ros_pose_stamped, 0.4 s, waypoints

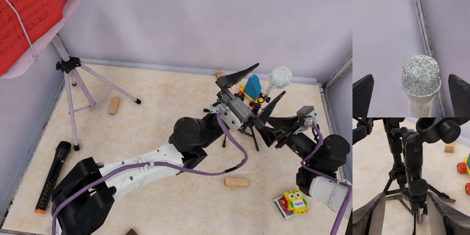R 441 -240 164, 71 71 -1, 70 -71 -6, 43. L 400 -161 409, 45 -64 63, -67 -70 -23, 77. Camera 69 0 797, 49 5 -87, 11 -99 0
right_pose: {position: {x: 0.4406, y: -0.2404, z: 0.1635}, orientation: {x: -0.663, y: -0.250, z: -0.643, w: 0.289}}
right_gripper: {position: 0.0429}
left_pose: {position: {x: 0.4004, y: -0.1606, z: 0.4093}, orientation: {x: 0.350, y: -0.254, z: 0.854, w: 0.288}}
left_gripper: {position: 0.0769}

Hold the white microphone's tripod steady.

right_pose: {position: {x: 0.4696, y: -0.2260, z: 0.1734}, orientation: {x: -0.653, y: -0.253, z: -0.663, w: 0.266}}
right_gripper: {position: 0.0422}
left_pose: {position: {x: 0.4172, y: -0.1910, z: 0.3930}, orientation: {x: 0.373, y: -0.265, z: 0.842, w: 0.284}}
left_gripper: {position: 0.0758}
